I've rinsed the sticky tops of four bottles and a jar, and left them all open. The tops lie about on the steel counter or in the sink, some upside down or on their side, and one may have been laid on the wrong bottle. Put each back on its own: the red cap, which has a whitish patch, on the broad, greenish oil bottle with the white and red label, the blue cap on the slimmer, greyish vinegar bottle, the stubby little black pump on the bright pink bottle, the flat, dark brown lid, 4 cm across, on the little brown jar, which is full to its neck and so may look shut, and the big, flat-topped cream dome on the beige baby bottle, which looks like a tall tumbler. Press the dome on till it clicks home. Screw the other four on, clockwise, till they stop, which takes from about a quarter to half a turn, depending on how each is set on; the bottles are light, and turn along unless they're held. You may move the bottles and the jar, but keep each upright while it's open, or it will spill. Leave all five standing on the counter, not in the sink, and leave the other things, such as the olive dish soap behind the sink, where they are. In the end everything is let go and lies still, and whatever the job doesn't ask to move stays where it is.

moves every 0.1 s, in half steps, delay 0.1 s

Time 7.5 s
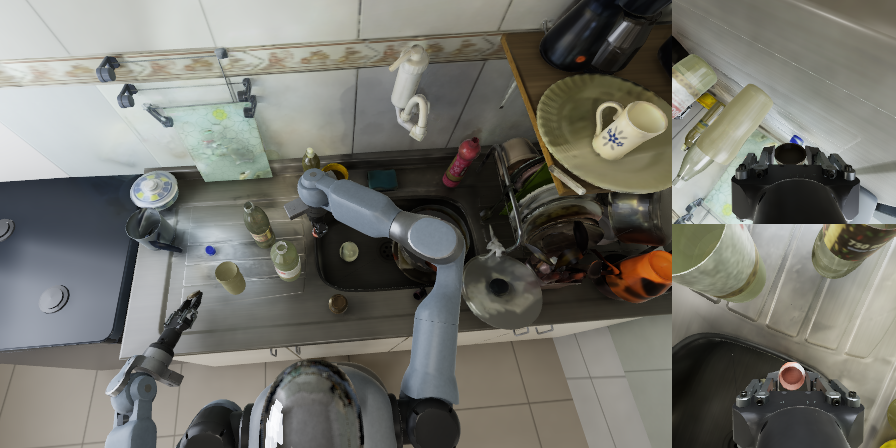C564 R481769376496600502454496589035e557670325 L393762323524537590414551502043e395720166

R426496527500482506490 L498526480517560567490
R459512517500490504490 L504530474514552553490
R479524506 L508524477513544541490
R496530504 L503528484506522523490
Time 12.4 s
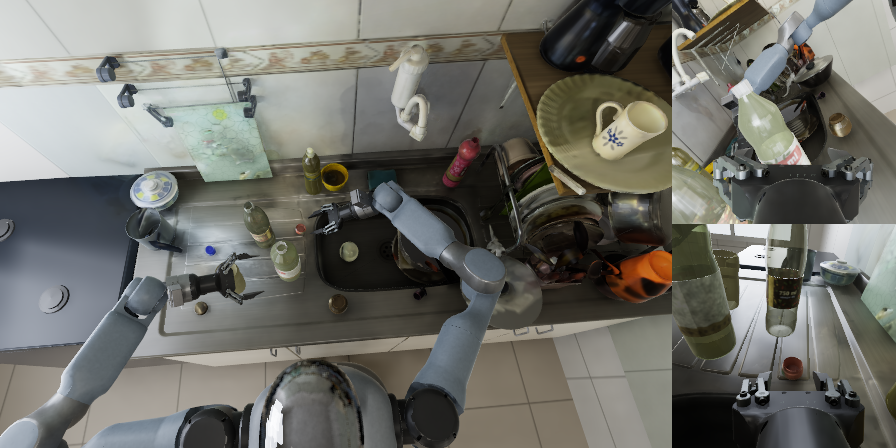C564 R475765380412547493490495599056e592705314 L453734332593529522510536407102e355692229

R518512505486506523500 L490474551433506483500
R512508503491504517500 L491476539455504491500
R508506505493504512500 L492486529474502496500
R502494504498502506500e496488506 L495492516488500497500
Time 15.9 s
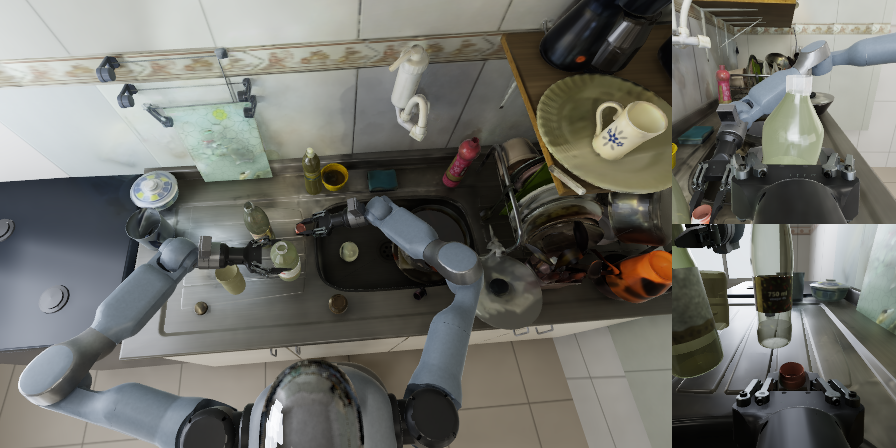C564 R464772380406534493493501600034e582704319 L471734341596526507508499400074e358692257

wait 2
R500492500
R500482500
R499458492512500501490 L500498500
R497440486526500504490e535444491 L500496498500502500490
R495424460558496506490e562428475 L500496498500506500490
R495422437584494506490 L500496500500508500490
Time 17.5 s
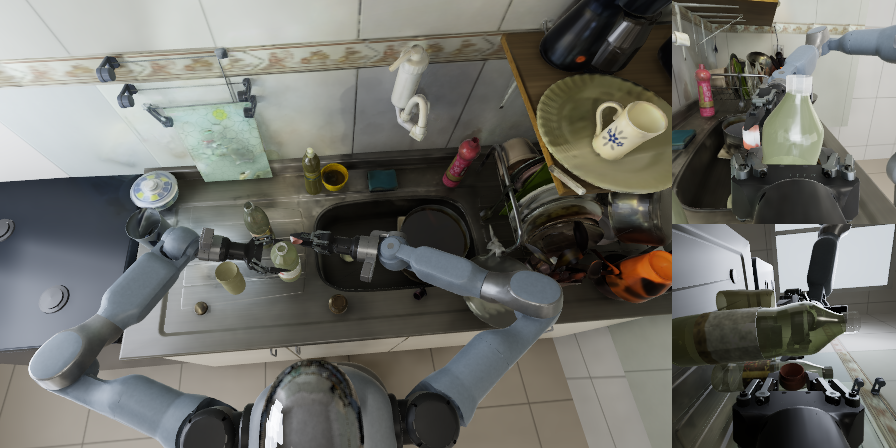C564 R467727352402502518498400499034e613689298 L472734339596526494494498400074e360692265

R480386442590476531490 L499496508502506498490
R471374438592470535490 L495506514500504502490
R473404454590474533490 L495504512500504500490
R479432462588476533490 L499500512500506500490
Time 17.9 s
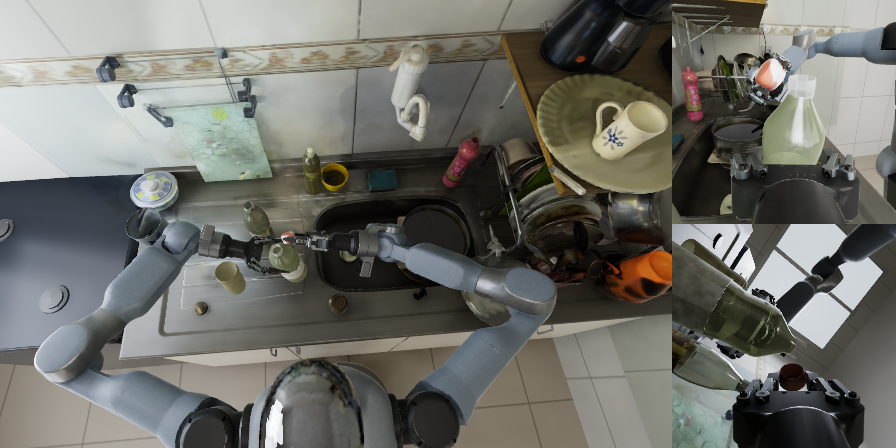C564 R463701341404472490527432432034e607692303 L472733338596526487487499401075e362692269

R482450479588476535490 L497500510
R492450501587480539490 L497500508502504500490
R493482512564488531490 L498502504
R495510514542492523490 L500504504
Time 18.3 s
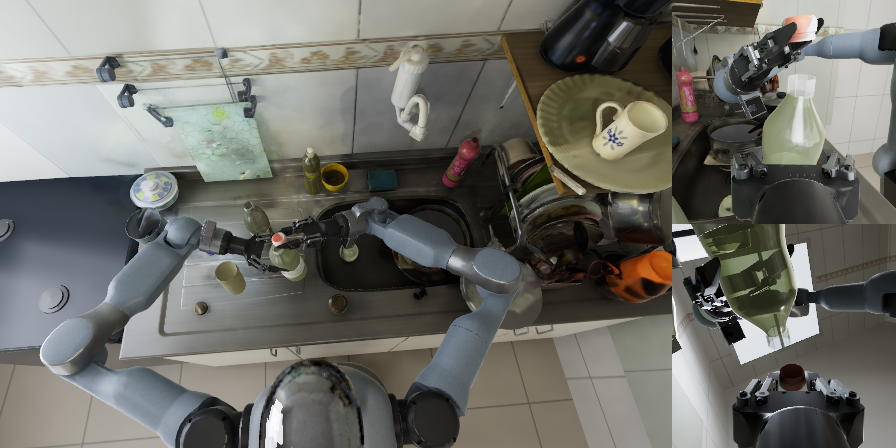C564 R461693336416466459549484414034e595694313 L472734339595526484484499401075e363692271

R497530508519496511490 L498504504
R497528508 L500504504
R502516502 L500504504
R500506500 L498504502
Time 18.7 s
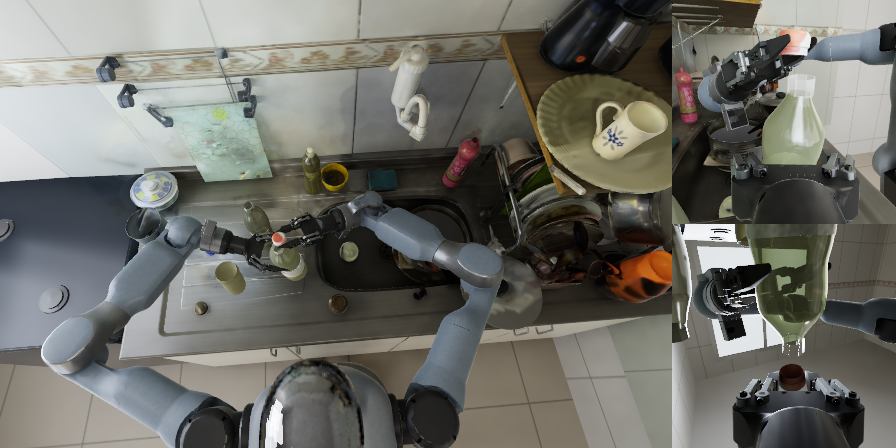C564 R460698337419465452552499414034e589698317 L472734339595525484483499401075e363692272

L498504502
L498504502
L498504502
L498502502
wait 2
R490502493
R483506489
R485514487
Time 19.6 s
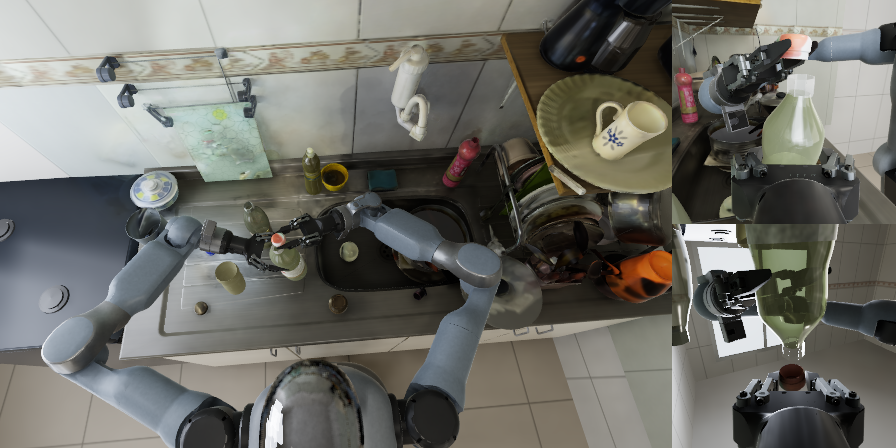C564 R459698337419465452551499414034e588699317 L472734339595525484483500401074e363692272

R493522491
R496526498
R498526500
R500530500
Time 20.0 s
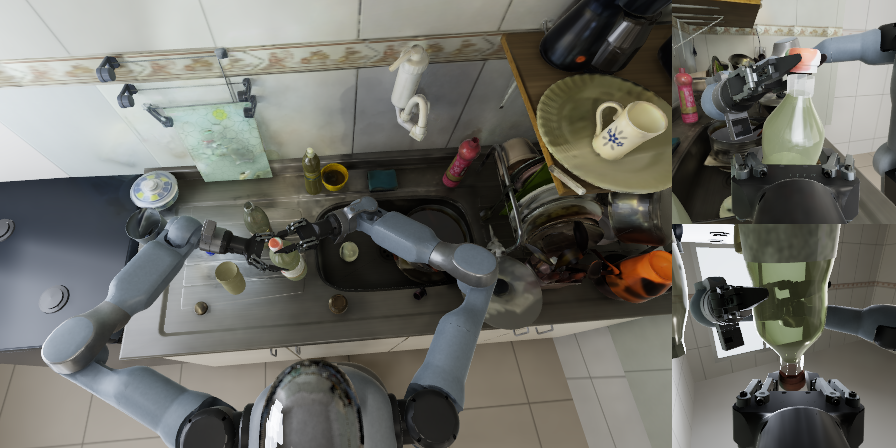C564 R458703336420465452551499414034e587701318 L472734339595525484484500401074e363692272

R500536498
R500530498
R500532498
R500522498
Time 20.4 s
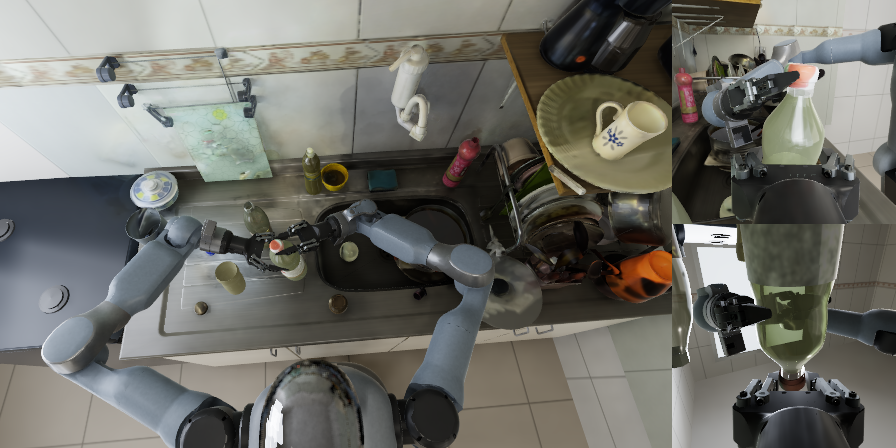C564 R458705336420464452552500414034e586703318 L472734339595525484484500401074e363692271

R500522498
R500522498
R500522498
R500520498
R500520498
R500522498
R500522498
R500520498
R500520498
R500520498
R500520498
R500520498
R500522500498514496490 L500500502500492500490
R498522502498528496490 L500500504500484500490
R500524498498546494490 L502502500500476500490
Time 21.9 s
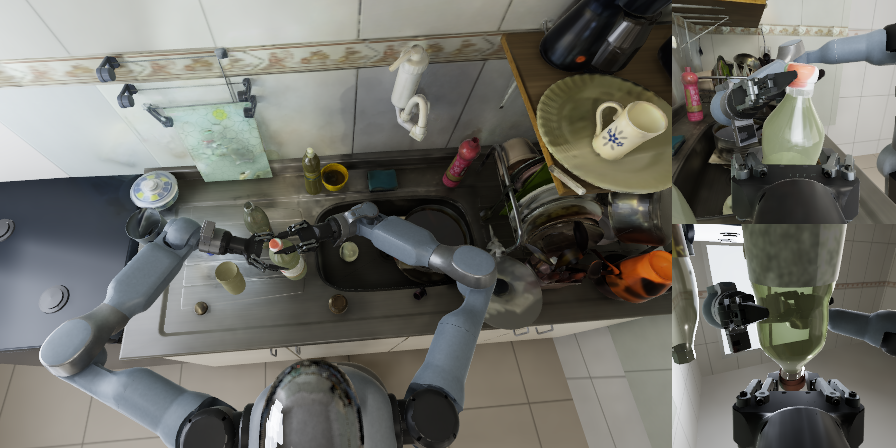C564 R457705338415463461542501409034e591701315 L471734341596525490490500400074e361692267

R500524500498558494490 L500500500500468500490
R503522492496558496490 L502500494500468500490
R501508492496554498490 L503502490498472500490
R503510492496550500490e545520457 L503502488498474500490
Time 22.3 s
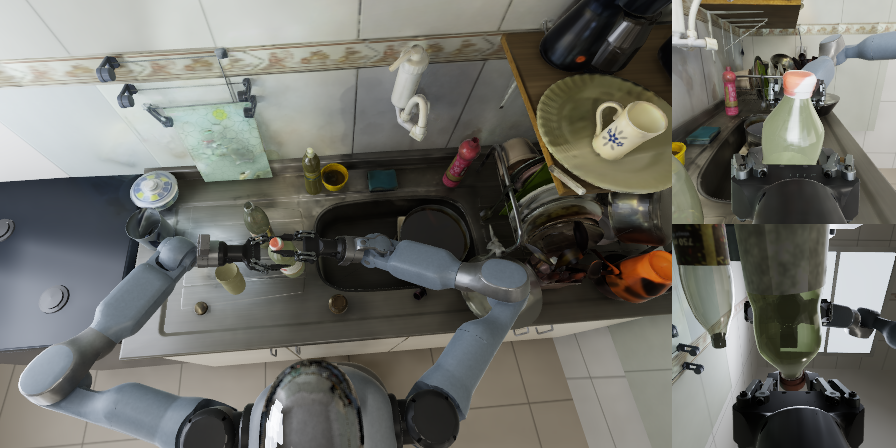C564 R457708341406466501498501400034e604699306 L470734344596525515516500401074e357692254

R502510494496548500490e530530468 L503502490498476500490
R502510496494548500490 L505500490498476500490
R502510498494548500490 L505500492498474498490
R502510498494550500490 L505500492498474498490
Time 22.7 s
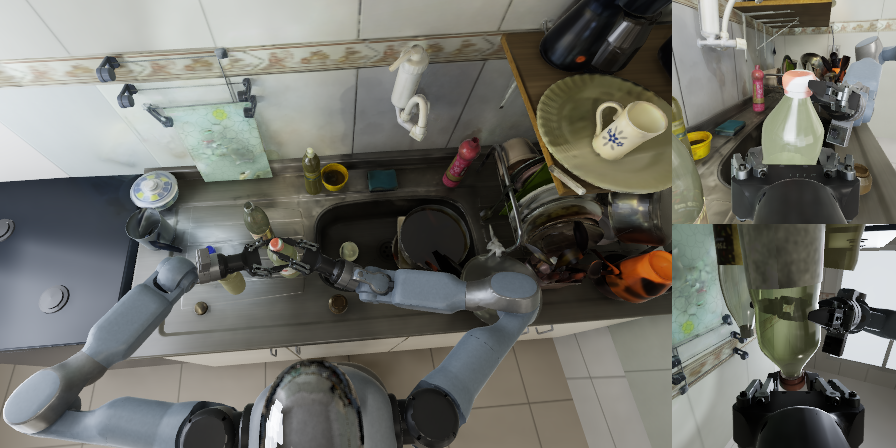C564 R457708342412465531466501406034e608702302 L469734345591526532533500406074e355692244

R502510500494552500490 L505500492498474498490
R502510498496538502490e449520540 L507500490498480498490
R500510496496526502490e449498544 L507500490498486500490
R496508496498512498490 L507498492498494500490
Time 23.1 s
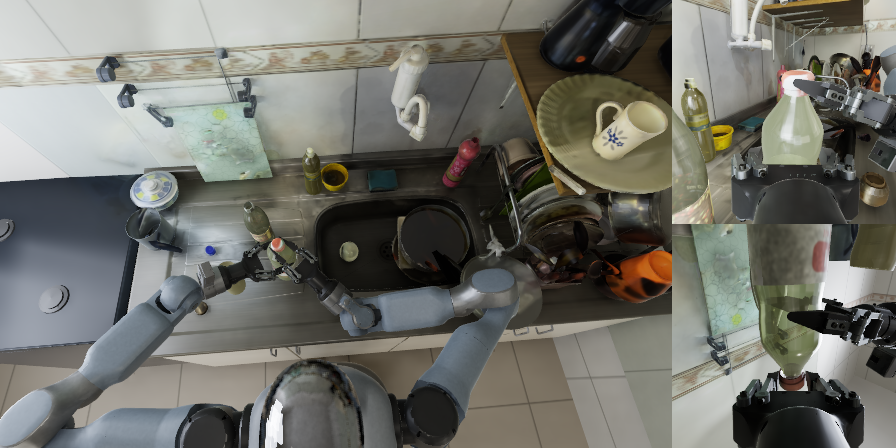C564 R459708344427464559437499422035e601709307 L468734345584526548549500413074e355692236

R496508494 L509498493
R498508496 L508498495
R498508496 L508498495
R498508496 L508498495
R498508496 L508498495
R498506496 L508498495
R498506496 L506498494
R496506496 L506498496
R496506498 L506498496
R496506498 L506498496
R496506496 L506498496
R496506496 L506498496
R496506498 L506498496
R496506496 L506498496
R496506496 L506496496
R496506496 L504498498500490498490
R496506496 L502498498500478498490
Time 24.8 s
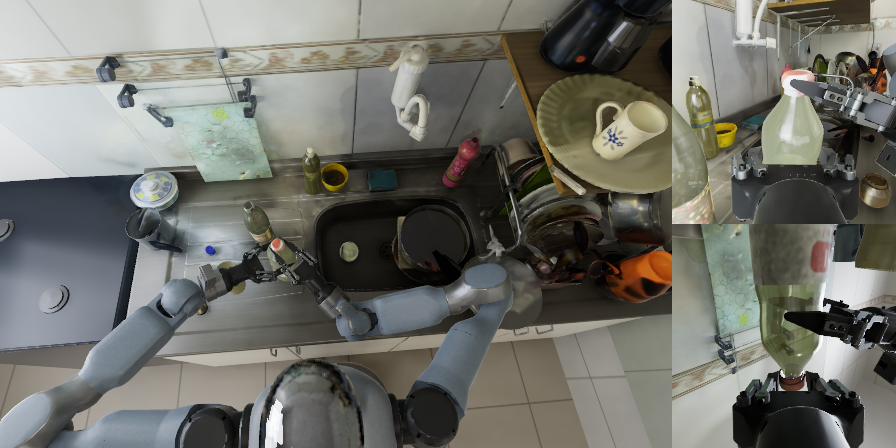C564 R459708344430465562434499425035e598708309 L468734345582526551552500415074e355692234

R496506496 L498496498500462498490
R496506496 L494498500498452498490
R496506494 L496498496498454498490
R496506496 L496498494498456498490
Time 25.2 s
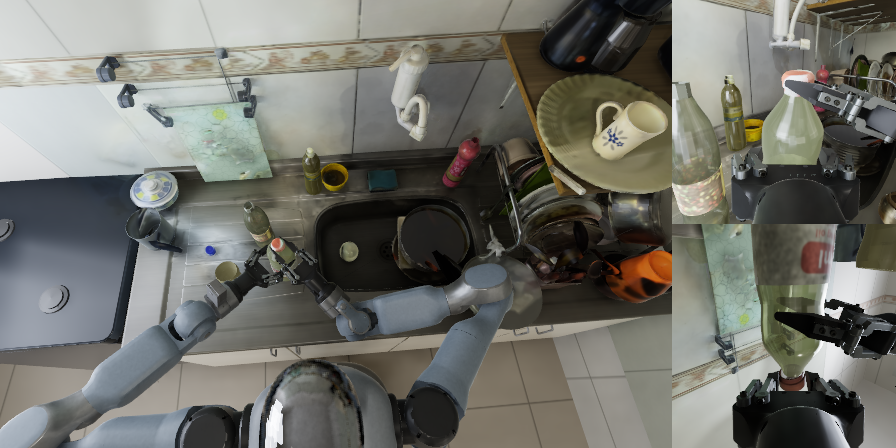C564 R459708344429465561435499424035e598708309 L466734347561526575577500437074e355692230

R498506496 L498500496498468498490
R498506496 L502498494498480498490
R498506498 L502498496500492498490
R498504498 L504498498
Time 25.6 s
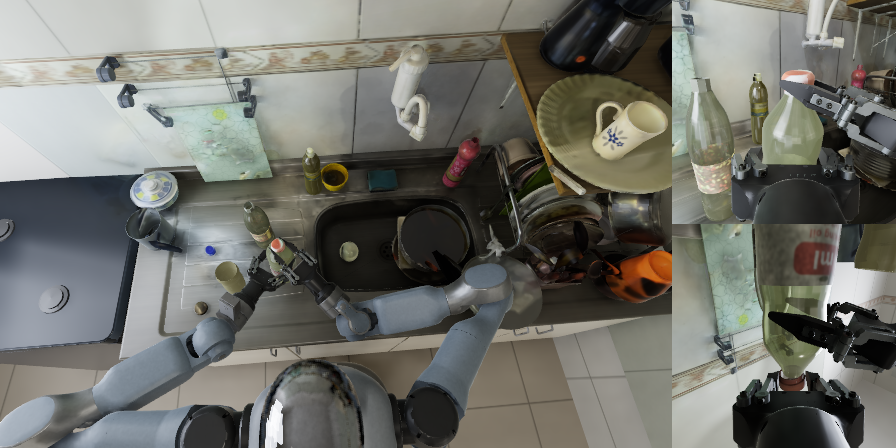C564 R459708343429465561435499424035e598708309 L465734347547526584587500451074e355693234

R498504498
R498504498
R498504498
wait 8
R498500498498500500519
R498496498498500500519
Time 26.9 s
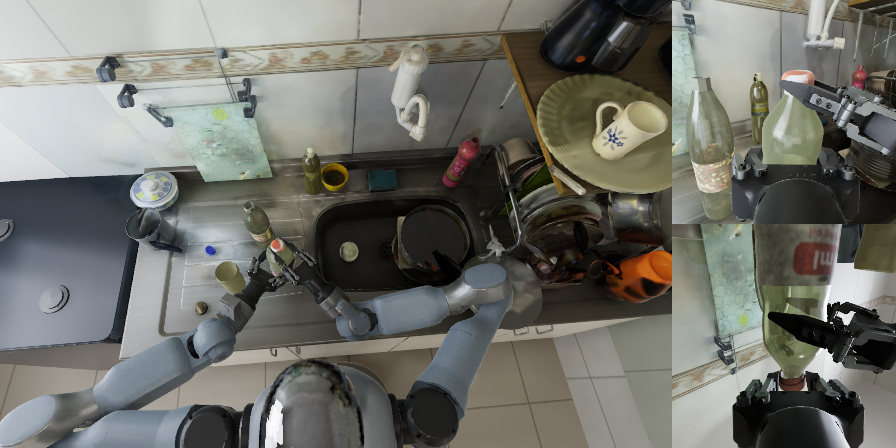C564 R459709344429465562435499424037e598708310 L465734347548526584587500451074e355693234

R498494498500500500514e491476511
R504488504e493474512
R502486502504490500500 L500500500500510500490
R502490502502478502500 L502500500500522500490
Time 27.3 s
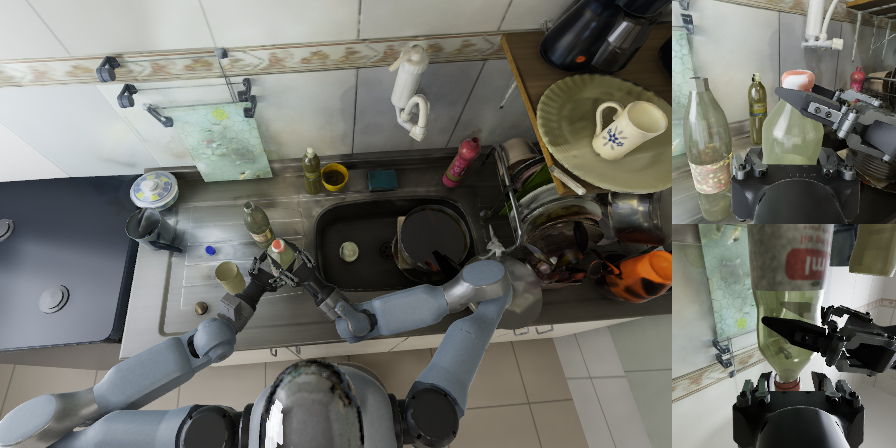C564 R458709342427467560437498423052e598704310 L467734346550525583586499449074e355693233

R502490504502464502500 L500500504500536502490
R502490502504454500500 L500500504502546502490
R502492504506454498500 L498500506502546502490
R504492504504458500500e530520468 L498500506502544502490
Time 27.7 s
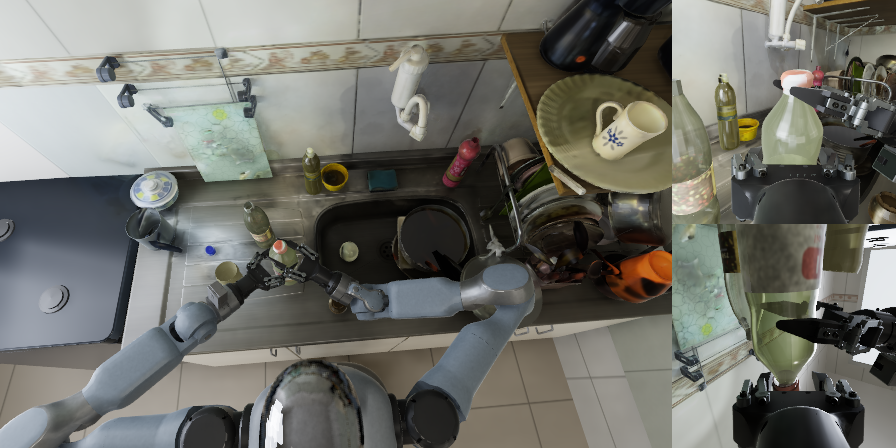C564 R457709340411467532466498406054e606698305 L470734344575525561564498423074e355692230

R506492506504470502500 L495500508502532502490
R503494510504480500500 L491500511502520502490
R503494510502492500500 L491500513502508502490
R503490510e502506496 L491500513
